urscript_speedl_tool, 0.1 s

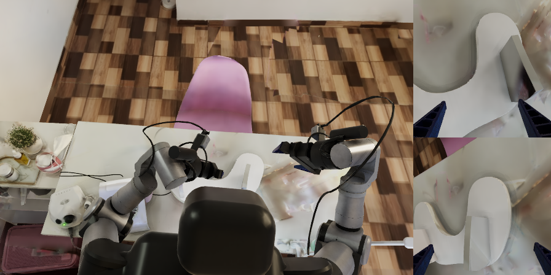R 295 960 455, -39 83 40, 80 52 -30, 103. L 43 999 430, 50 80 34, 84 -34 -42, 78. Camera 1191, 2 87 49, 100 -2 0

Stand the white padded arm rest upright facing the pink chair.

speedl(in_tool([0.012, 0.008, -0.019, 0.12, -0.27, 0.33]), a=5) # right
rq_move(0) # right
speedl(in_tool([0.014, 0.135, 0.131, -0.21, -0.24, -0.09]), a=5) # left
rq_move(72) # left
